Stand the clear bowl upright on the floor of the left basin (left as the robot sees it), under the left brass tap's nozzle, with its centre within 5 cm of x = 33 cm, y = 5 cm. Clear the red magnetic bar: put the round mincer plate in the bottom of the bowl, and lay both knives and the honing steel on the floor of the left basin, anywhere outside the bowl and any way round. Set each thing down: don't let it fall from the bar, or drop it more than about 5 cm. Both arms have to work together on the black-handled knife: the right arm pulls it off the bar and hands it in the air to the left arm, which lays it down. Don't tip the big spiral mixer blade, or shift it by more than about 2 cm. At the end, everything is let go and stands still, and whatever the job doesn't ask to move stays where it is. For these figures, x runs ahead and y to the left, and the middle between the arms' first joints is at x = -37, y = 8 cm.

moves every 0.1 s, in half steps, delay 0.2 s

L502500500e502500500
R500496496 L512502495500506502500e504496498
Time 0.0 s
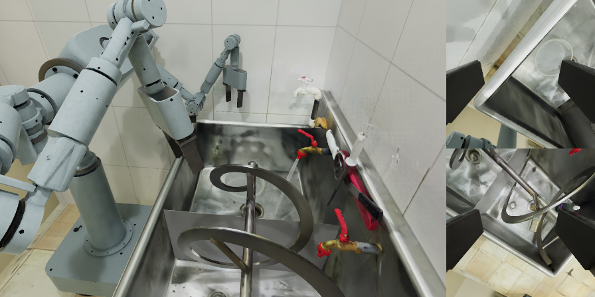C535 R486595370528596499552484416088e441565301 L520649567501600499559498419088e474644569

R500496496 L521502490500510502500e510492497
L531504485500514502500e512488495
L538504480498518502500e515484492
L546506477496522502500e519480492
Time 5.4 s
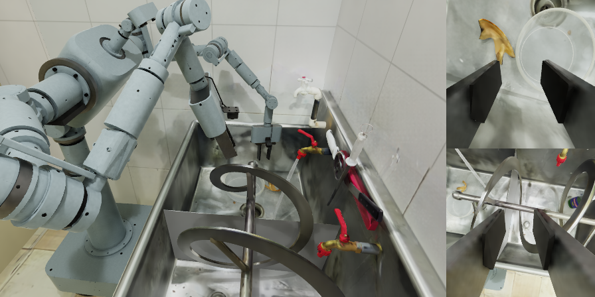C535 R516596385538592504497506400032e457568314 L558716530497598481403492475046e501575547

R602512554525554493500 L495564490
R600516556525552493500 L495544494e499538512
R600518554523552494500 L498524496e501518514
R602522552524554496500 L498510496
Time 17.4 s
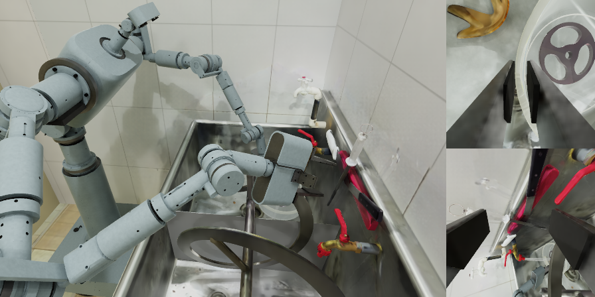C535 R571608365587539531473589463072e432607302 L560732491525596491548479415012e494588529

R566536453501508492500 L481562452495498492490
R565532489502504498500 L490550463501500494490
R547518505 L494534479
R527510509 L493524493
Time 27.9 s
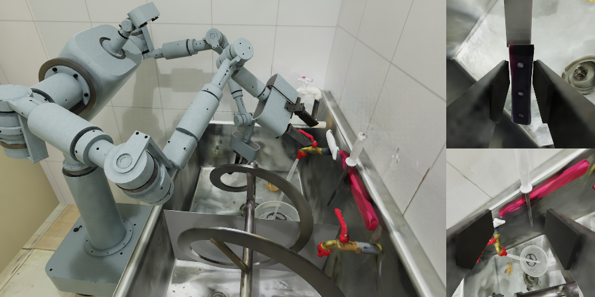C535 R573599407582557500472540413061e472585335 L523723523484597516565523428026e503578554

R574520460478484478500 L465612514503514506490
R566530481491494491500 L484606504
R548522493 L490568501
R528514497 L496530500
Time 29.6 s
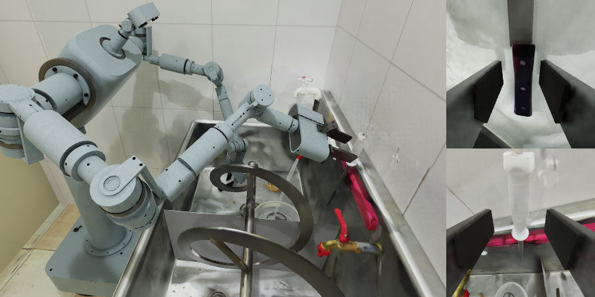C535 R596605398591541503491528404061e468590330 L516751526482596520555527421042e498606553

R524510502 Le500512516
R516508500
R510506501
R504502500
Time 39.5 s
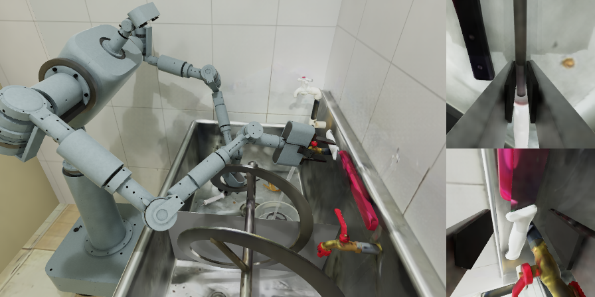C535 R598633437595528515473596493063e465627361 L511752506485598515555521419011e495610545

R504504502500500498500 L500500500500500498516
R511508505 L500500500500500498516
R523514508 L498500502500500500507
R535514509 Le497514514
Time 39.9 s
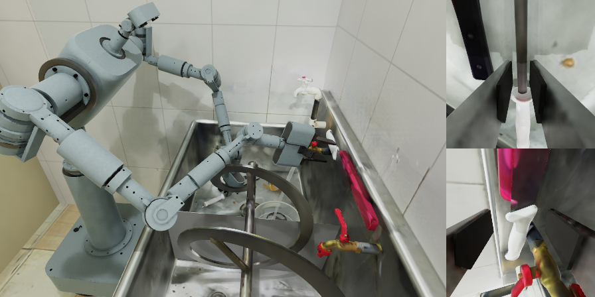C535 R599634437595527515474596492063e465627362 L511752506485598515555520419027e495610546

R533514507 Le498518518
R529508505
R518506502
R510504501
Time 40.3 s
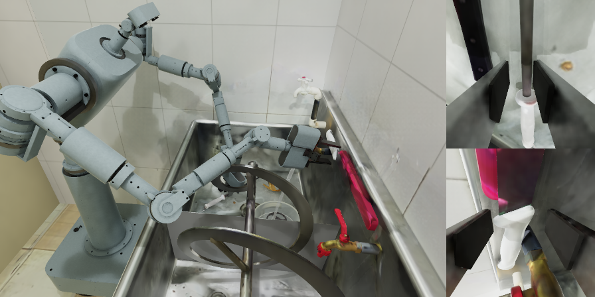C535 R605638439595528516473596492063e467626366 L512752506485598514556520419027e495611547

R506502501
Le497514510
Le497514508
hold
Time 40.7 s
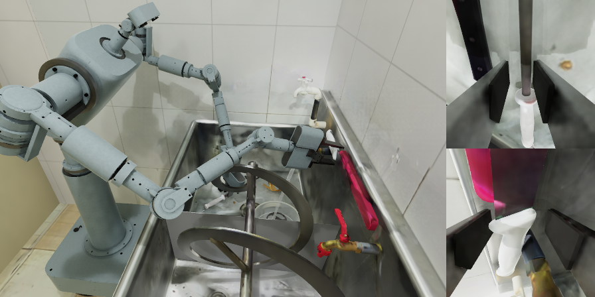C535 R607638439595528515473596492063e468625368 L512752506486598515555520419027e495611548

hold
hold
R500494500502500498460 L502484500502500500533
R500486502502500498460 L500468500500500500533
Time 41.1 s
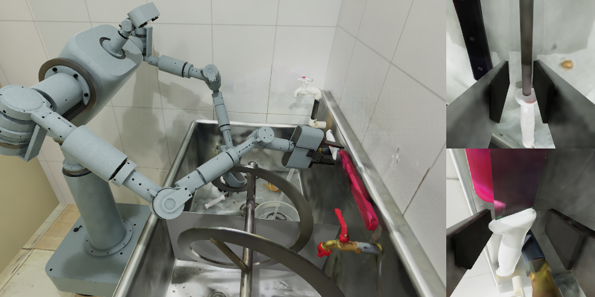C535 R607638439595528515473596492063e468625368 L512752506486598514556520419027e495610549

R500492500500500500460 L510434497500498500517
R500498500500500500460 L516406498500496500500
R496496500500500500460 L531396491500490500500
R492490501 L547394489500486500500
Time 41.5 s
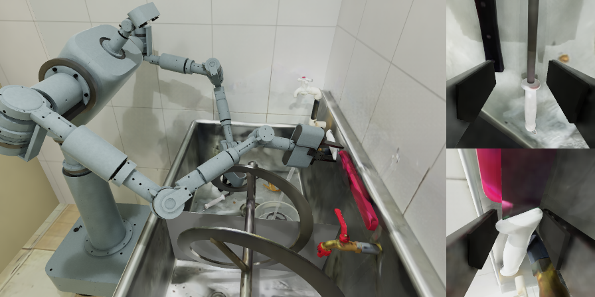C535 R607636439595527516474596493048e468625368 L512740506485598515557521420060e499602551

R484468502 L549394485498484500500
R476450502 L555392484500484500500
R474430501500500502490 L549394485500484500500
R472420499 L545392485500482500500
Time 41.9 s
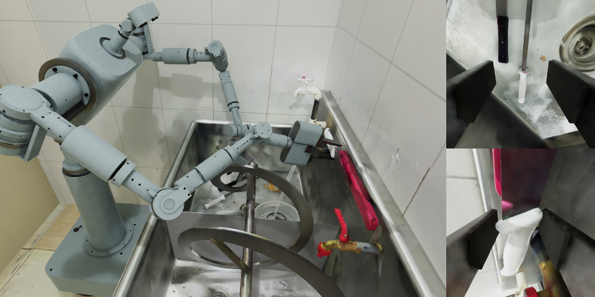C535 R604631440595527515474596492048e469623366 L521717504481597514565523428060e503587555

R457416496503506508490 L541388488500482498500
R443428490506510518490 L537390486500484498500
R433434489506512521490 L535386488502484498500
R428440487506514523490 L529388487504484498500
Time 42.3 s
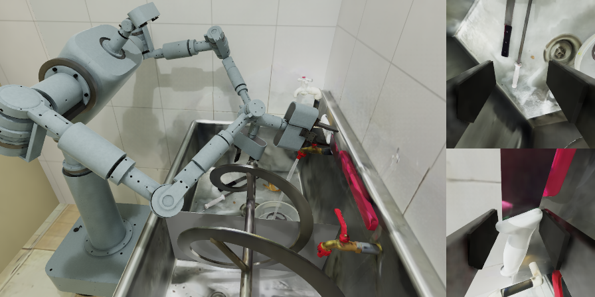C535 R594615438593535512465594495048e472617364 L529694501479597512574523437060e504573556

R423450492507516529490 L529386487502486498500
R418462502507516533490 L525386487500488498500e489424491
R422490522506518538490 L525386489498488496500e485418493
R427514535504520540490 L527384491498488496500
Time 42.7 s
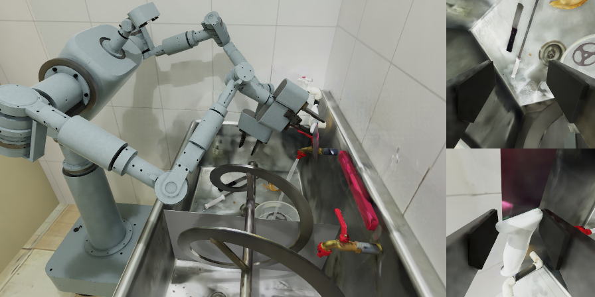C535 R577606435583556502444583505048e477608369 L534670499478597510581523447060e503560556

R437534553504516538490 L523384494496490496500
R445554558504516538490 L523386492493492495500
R451560557504516538490 L521386492491492495500e479430506
R454562561504514536490 L521386492491494495500e474428505
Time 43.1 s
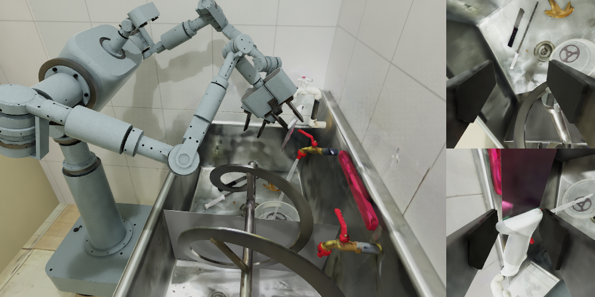C535 R563613444563578493424563516048e480601385 L539645497480598506586520452060e500545557

R450558565506512538490 L520388494491496495500
R446552568510512541490 L520392494489496495500
R442538568516510541490 L516414496492496497500
R440528568520508540490 L512432497494498497500e482464500
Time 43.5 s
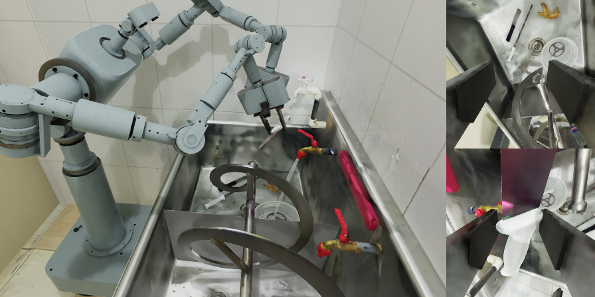C535 R552626457537593492411537527048e479597402 L543622495483599498588514456060e496532559

R442512564524504538490e499468528 L508456497496498496500e485472495
R442498562528502535490e501472514 L506474499
R452492547523502528490 L502488500
R465490534518502522490 L502496500
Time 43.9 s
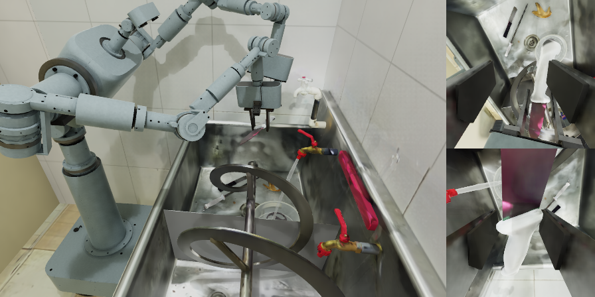C535 R539628471508599509406505534048e478592411 L545611495485599494589511457060e493527560

R476494524514500515490 L500512500
R487496513509500507490 L496524498
R495498507 L492544499
Re505490489 L492564499
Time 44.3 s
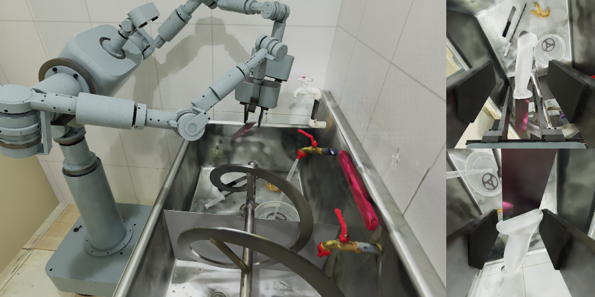C535 R534627477497598519407490534048e478590412 L544612494485599494589511457060e494527560

Re507488485 L490560499
L492550497e502506498
L494532499e500502496
L496518502
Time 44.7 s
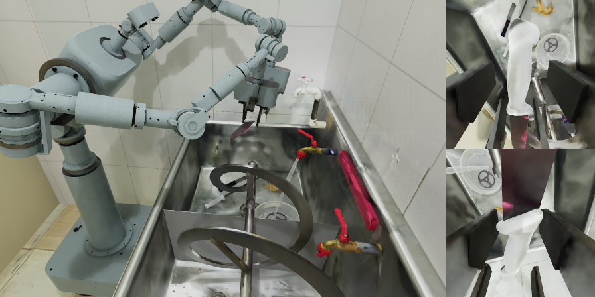C535 R533627478496598520407489534048e478590411 L543625494486599494590510457060e495530560

L498508500
hold
hold
hold
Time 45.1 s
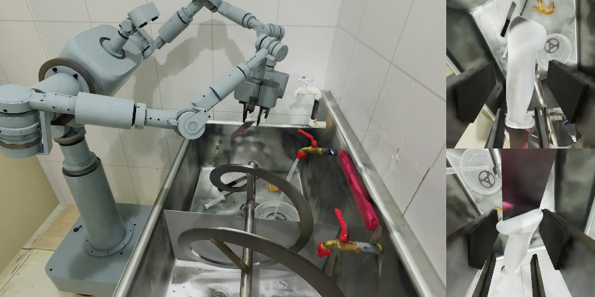C535 R533627478496598520407489534048e478590411 L543627494485599494590511457060e495530560

hold
L496504502498500500460
L494506503498500500460
L496502502500500500460
L498500502500500500463
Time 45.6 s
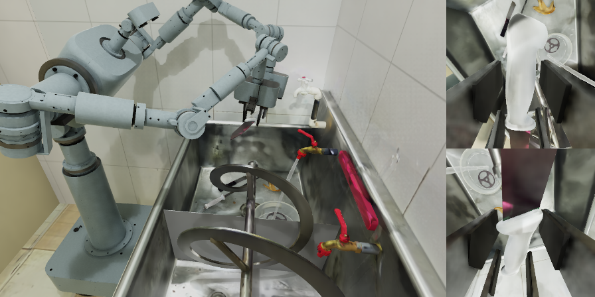C535 R533627478496598520406489534047e478590411 L542628494486599493589510457038e495530560

L500500500500500500463
L500500500500502500463
hold
hold
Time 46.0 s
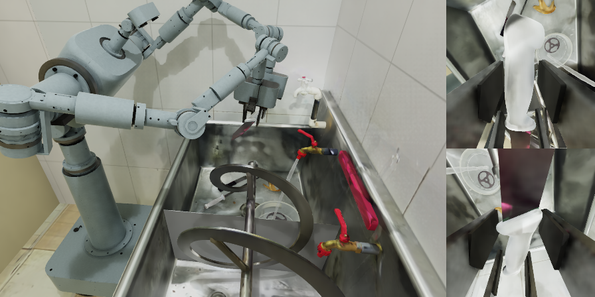C535 R533627478496598520407489534047e478590411 L542628494485599494590510457038e495530561

R500500498498500500524
R500500498498500500524
R500500500500500500517
hold
hold
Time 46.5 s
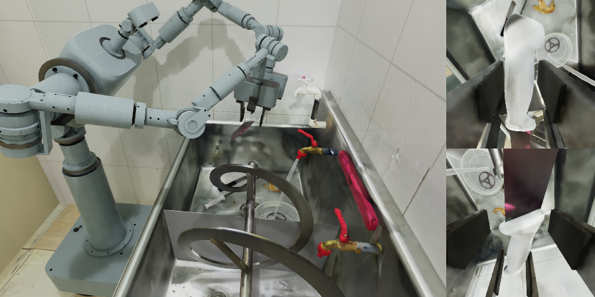C535 R533627477496598519407490534071e478589411 L542628494485599494589510456038e495530561

hold
R500486498 L501520506
R499470494 L501538512
R502440482 L496574517500508504490
R503414474 L494606521501516506490
R494422444 L488622519501524506490
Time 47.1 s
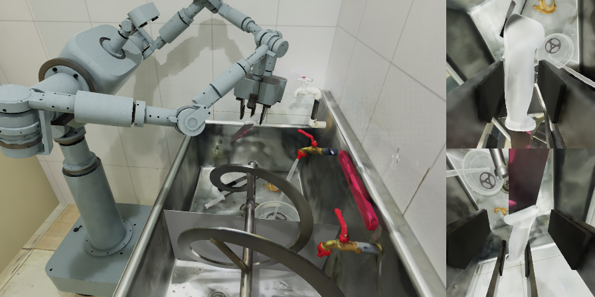C535 R533620476496598519407489535071e479586409 L542636496485599494588511454038e497534562

R488436417 L484626518499530508490e520568484
R487456409e517508424 L480628516499528506490e516564480
R483472407e513516424 L480628516500526500490
R486480421 L477628514500524496490
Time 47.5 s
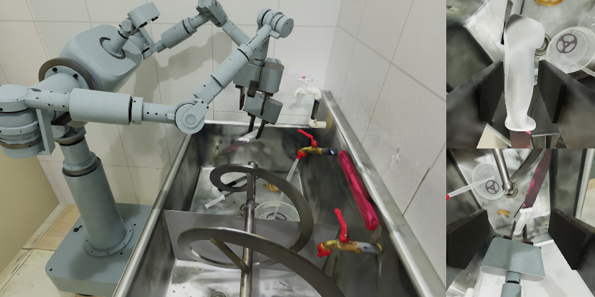C535 R530606461496598520407489534071e482582401 L540663500480598496577513437038e502548561

R490484439 L477626514500520496490
R494490458 L477626508499516494490
R498496476 L472628505499514492490
R499498490 L472626499501512492490e500560464
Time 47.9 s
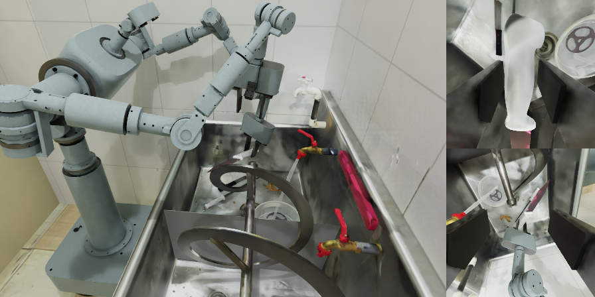C535 R528602446496598519407489535071e484584391 L536690502485599498566509426038e504561558

L473626495501508494490e496568456
L475626488501504494490
Re497508514 L472626485501500492490
Re497508514 L475626486501500494490
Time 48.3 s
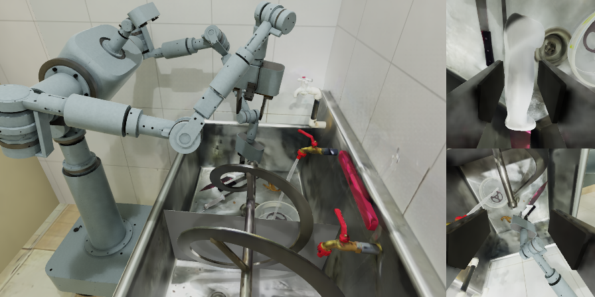C535 R527602445496598519407489534071e484585390 L531717501490600500562506422038e503576551

L475628488502500496490
L483618494
L486610499
L494568499e475586507
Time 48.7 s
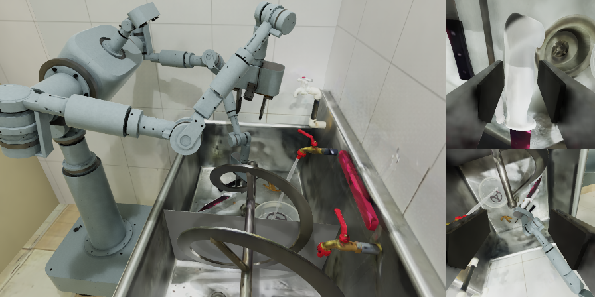C535 R527602446496598520407489535071e483586391 L527743497495600500562503422038e499596544

L494532501e487548513
L496516500
L498508500
hold
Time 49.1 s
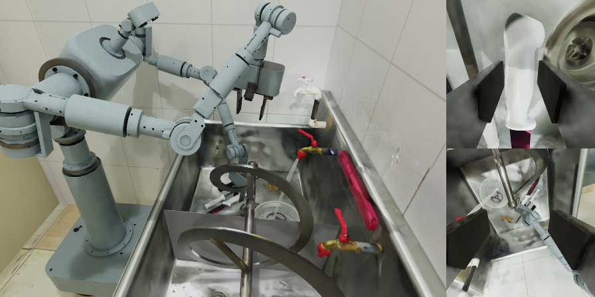C535 R528602445496598519407489535071e483586391 L526753498495600500562504422038e494609544

Re499506510
Re499506510
hold
hold
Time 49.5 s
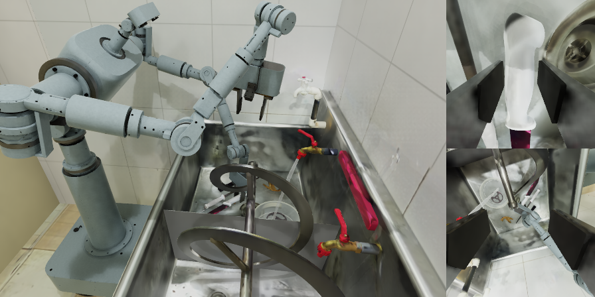C535 R528602445496598519407489535071e483586392 L527753498495600500562503422038e494610544

hold
hold
L500500500500500500514
L500500500500500500514
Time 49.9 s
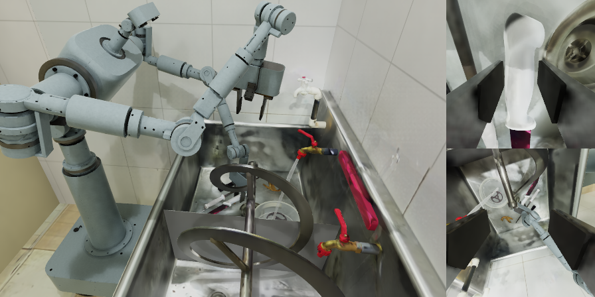C535 R528602445496598519407489535071e483586392 L527753498495600500562503422038e494610544

L500502500500500500510
hold
hold
hold
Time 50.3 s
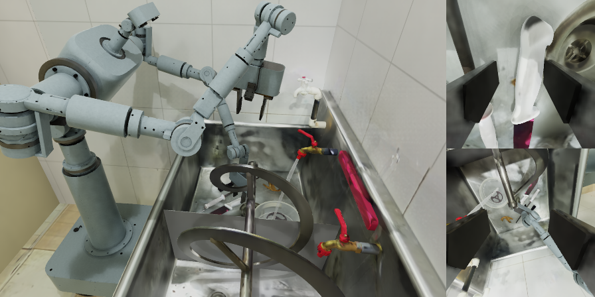C535 R528602445496598519407489535071e483587392 L527753498495600500562503422052e494610544

L500482500
L500464500
L505426506
L509396509
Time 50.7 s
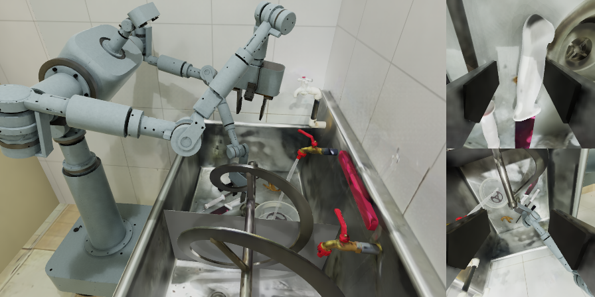C535 R528602445496598519407489535071e483587392 L526750498494600500562504422052e496604545

L522384522
L525388532e527402550
L523408530e517424549
L521426526
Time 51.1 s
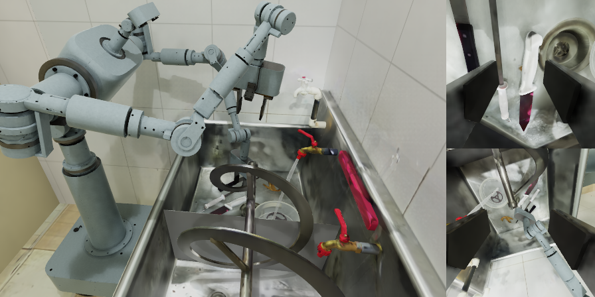C535 R528602445496598519407489535071e483587392 L529728502494600501562504422052e502585550

L516450517
L509470509
L504488504
hold
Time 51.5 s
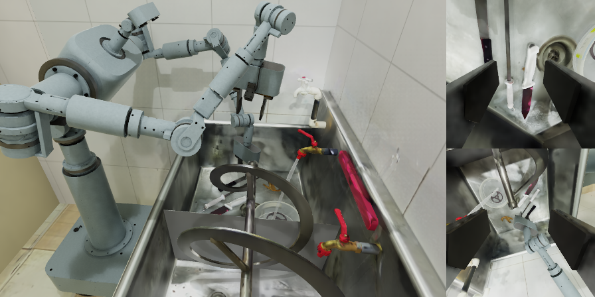C535 R528602445496598519407489535071e483587392 L531717506495600500562503422052e504575557

hold
hold
hold
hold
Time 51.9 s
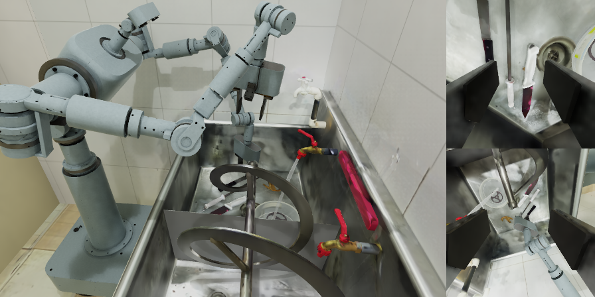C535 R528602445496598519407489535071e483587392 L532716506495600500562503422052e504573557

hold
hold
hold
hold
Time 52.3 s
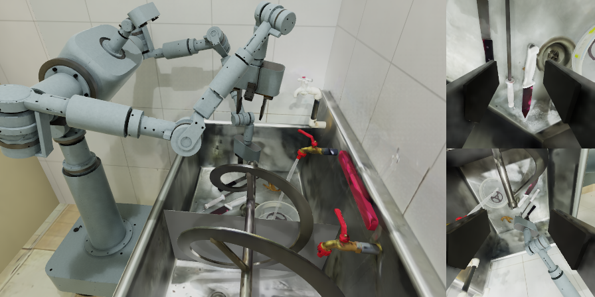C535 R528602445496598519407489535071e483587392 L532716506495600500562503422052e504573557

hold
hold
hold
hold
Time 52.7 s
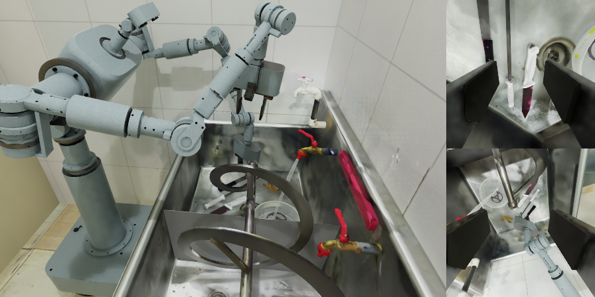C535 R528602445496598519407489535071e483587392 L532716506495600500562503422052e504573557

done
